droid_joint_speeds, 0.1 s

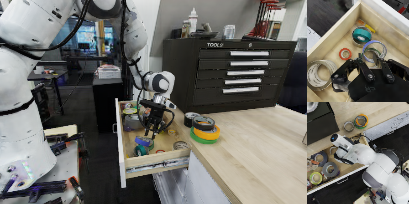R joints 6 38 4 -113 -12 125 -10, 476 56 -72, -41 -20 -89, -46 89 2, 37. Camera 181 -546 380, 43 83 -36, 89 -45 2

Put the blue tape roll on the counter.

[-0.01, 0.01, 0.00, 0.01, -0.01, 0.00, 0.00, 0.55]
